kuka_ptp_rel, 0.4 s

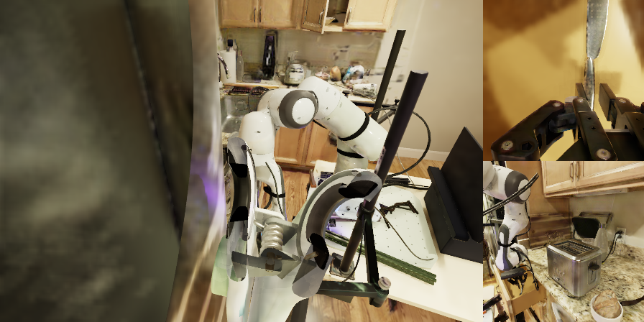R joints 30 53 20 -119 -81 158 50, 275 421 -143, 13 -1 -99, -93 33 -13, 21. Camera 118 853 759, 30 -77 -57, -93 -36 0

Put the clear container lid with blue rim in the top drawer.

PTP_REL {A1 -5.30, A2 -12.75, A3 0.48, A4 -15.65, A5 3.27, A6 1.68, A7 9.81}
GRIP(20.8)
